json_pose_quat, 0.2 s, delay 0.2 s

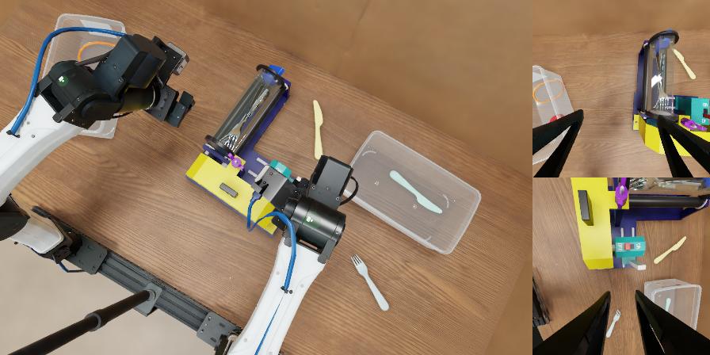R 352 -195 236, 13 19 -97, 99 -13 11, 34. L 427 131 270, 47 -4 -88, -8 -100 0, 92. Camera 271 -180 959, 14 8 -99, 49 -87 0
{"right": {"position": [0.352, -0.195, 0.236], "rotation": [0.029, -0.742, -0.660, -0.114], "gripper": 0.034}, "left": {"position": [0.427, 0.131, 0.270], "rotation": [0.009, 0.969, -0.039, 0.243], "gripper": 0.092}}

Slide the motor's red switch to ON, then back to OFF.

{"right": {"position": [0.340, -0.212, 0.239], "rotation": [0.028, -0.735, -0.668, -0.113], "gripper": 0.035}, "left": {"position": [0.427, 0.131, 0.269], "rotation": [0.008, 0.969, -0.039, 0.243], "gripper": 0.093}}
